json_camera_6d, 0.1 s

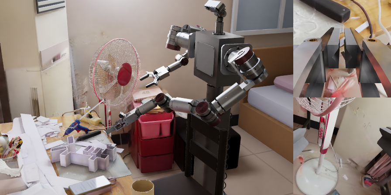R -30 -100 2461, -87 47 -15, -43 -57 71, 82. L -208 184 1910, -81 51 29, 12 -34 93, 5. Camera 847, 0 -94 -34
{"right": {"position": [-0.030, -0.100, 2.461], "rotation": [-0.245, -0.678, -0.693, -0.428, -0.565, 0.705], "gripper": 0.082}, "left": {"position": [-0.208, 0.184, 1.910], "rotation": [-0.576, -0.790, -0.210, 0.122, -0.337, 0.934], "gripper": 0.005}}

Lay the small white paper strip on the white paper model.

{"right": {"position": [-0.030, -0.100, 2.461], "rotation": [-0.246, -0.678, -0.693, -0.427, -0.566, 0.705], "gripper": 0.082}, "left": {"position": [-0.211, 0.180, 1.909], "rotation": [-0.569, -0.804, -0.174, 0.189, -0.334, 0.923], "gripper": 0.027}}
